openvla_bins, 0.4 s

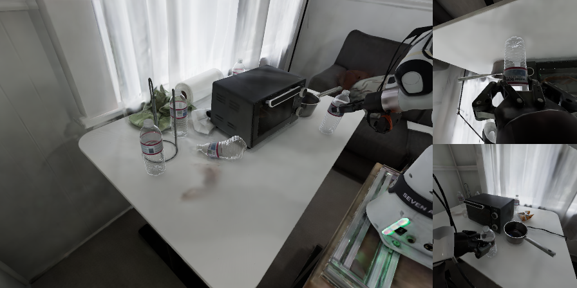R 508 -149 874, -47 0 88, -84 30 -45, 55. Camera 530, 7 -77 -63

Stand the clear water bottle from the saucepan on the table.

128 128 128 128 128 128 63
